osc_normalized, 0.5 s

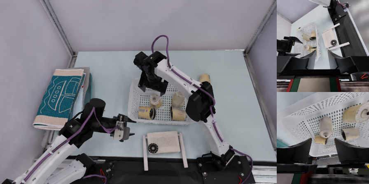R 352 -27 131, 24 -11 -97, -38 -92 1, 86. L 125 76 221, -3 -91 -42, -88 22 -42, 45. Camera -171 24 959, 54 3 -84, -5 -100 -6

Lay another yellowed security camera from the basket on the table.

[0.001, 0.003, -0.001, -0.001, -0.001, -0.005, -0.93, 0.000, 0.000, 0.000, 0.000, 0.000, 0.000, -0.02]
